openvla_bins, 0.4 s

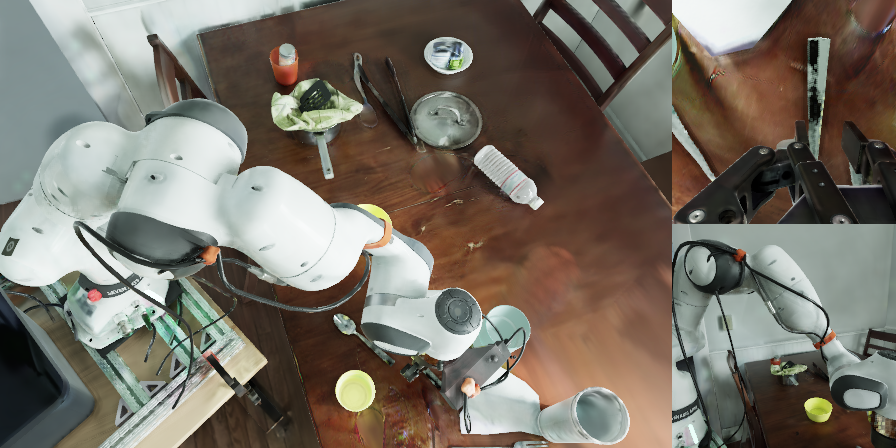R 180 284 1025, 1 46 89, -74 60 -30, 32. Camera 1088, 0 -44 -90

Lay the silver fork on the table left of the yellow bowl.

129 134 137 128 127 128 91
